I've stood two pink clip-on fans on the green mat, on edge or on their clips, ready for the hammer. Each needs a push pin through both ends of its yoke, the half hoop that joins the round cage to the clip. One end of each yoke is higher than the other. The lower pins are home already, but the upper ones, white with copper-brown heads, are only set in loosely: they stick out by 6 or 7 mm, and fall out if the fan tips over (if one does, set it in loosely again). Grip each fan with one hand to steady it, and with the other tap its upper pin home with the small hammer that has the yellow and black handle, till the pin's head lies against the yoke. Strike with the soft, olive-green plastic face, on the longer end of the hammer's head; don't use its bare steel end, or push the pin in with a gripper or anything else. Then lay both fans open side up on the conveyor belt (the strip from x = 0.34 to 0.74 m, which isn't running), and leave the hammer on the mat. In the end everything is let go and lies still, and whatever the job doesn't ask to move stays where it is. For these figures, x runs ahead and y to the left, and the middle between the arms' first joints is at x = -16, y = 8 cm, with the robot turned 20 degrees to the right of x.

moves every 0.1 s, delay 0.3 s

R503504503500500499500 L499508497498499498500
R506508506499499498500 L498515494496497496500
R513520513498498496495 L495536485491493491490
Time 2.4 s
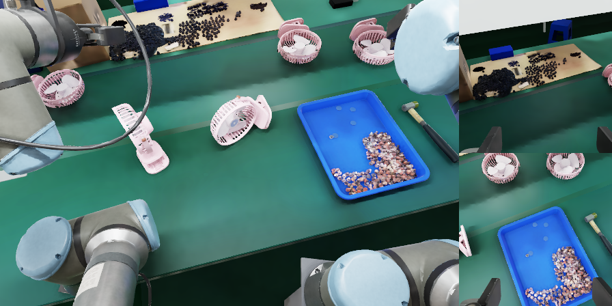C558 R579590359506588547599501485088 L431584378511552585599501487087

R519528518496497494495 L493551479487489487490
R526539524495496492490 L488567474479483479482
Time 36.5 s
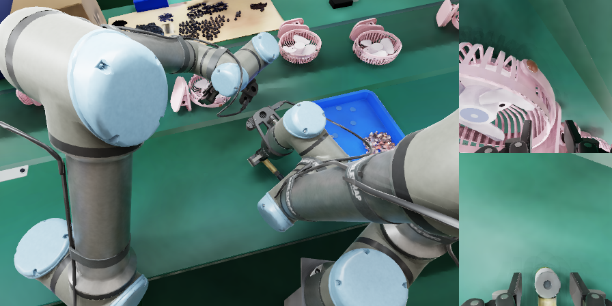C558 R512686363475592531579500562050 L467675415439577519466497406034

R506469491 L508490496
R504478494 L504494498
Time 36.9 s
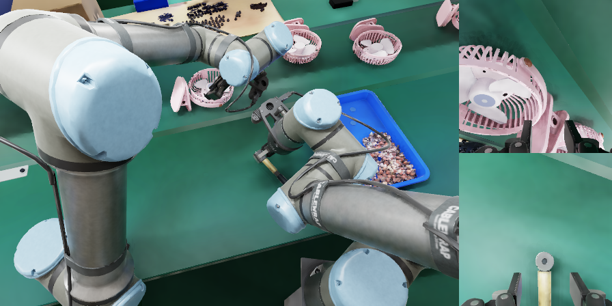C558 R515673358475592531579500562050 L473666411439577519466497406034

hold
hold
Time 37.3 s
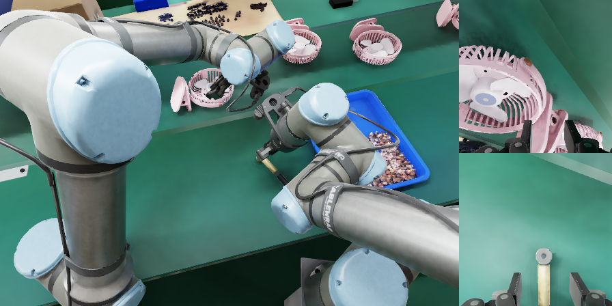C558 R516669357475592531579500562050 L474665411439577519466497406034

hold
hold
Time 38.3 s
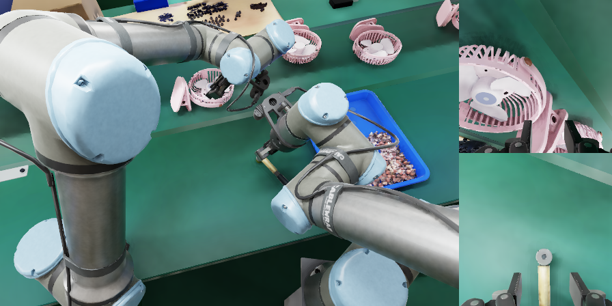C558 R516669357475592531579500562050 L474665411439577520466497406034

done
